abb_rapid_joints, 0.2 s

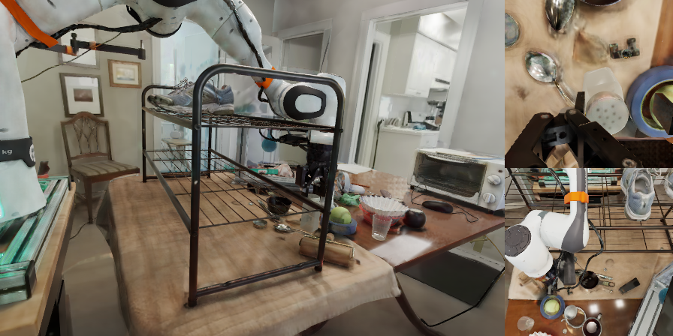R joints 6 56 -15 -77 20 131 69, 728 -61 103, 0 4 -100, 100 8 1, 70. Camera 201 -661 358, 45 86 -23, 89 -45 7
MoveAbsJ [6.0,56.1,-15.3,-77.4,20.0,131.3,68.9], vmax, fine, tool0;
g_MoveTo 70.1;

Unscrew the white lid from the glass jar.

MoveAbsJ [7.9,54.3,-17.5,-80.0,18.6,131.9,71.3], vmax, fine, tool0;
g_MoveTo 69.6;
